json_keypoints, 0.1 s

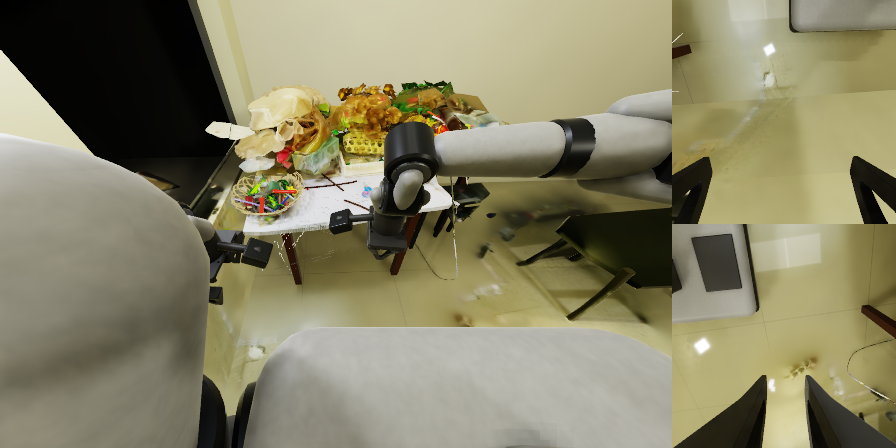R 349 -34 191, 5 0 -100, 99 -9 5, 24. L 281 282 189, -1 0 -100, -100 3 1, 89. Base. Camera 63 61 574, 69 0 -72, 0 -100 0
{"right": {"points": [342.9, -33.9, 310.6, 326.9, -32.0, 189.6, 371.2, -36.0, 191.9]}, "left": {"points": [281.7, 282.5, 309.5, 226.4, 283.7, 189.8, 335.5, 280.7, 189.2]}, "base": [0.0, 0.0, 0.000]}

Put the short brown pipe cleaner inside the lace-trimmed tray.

{"right": {"points": [342.9, -33.8, 310.6, 327.3, -32.0, 189.7, 370.8, -36.0, 191.9]}, "base": [9.2, -0.4, 0.000]}
